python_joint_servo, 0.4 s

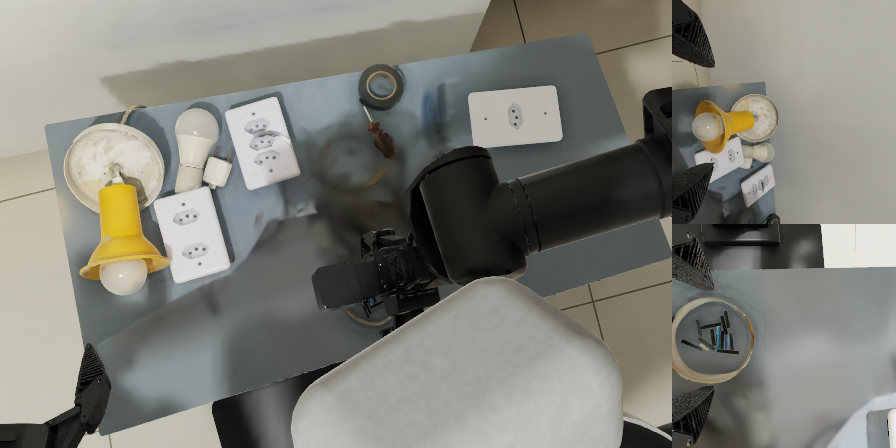R joints -56 -35 95 -120 -55 67 -6, 236 -31 7, 2 26 -97, 100 -7 0, 92. L joints 55 6 48 -161 28 48 -34, 274 328 255, 80 -24 -55, -27 -96 2, 92. Camera 151 47 1141, 17 -5 -98, -30 -96 0
right.servo_j([-0.979, -0.613, 1.660, -2.092, -0.963, 1.171, -0.110])
right.gripper.move(0.092)
left.servo_j([0.968, 0.107, 0.842, -2.804, 0.489, 0.834, -0.585])
left.gripper.move(0.092)

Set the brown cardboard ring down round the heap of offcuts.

right.servo_j([-0.993, -0.631, 1.616, -2.148, -1.021, 1.222, -0.135])
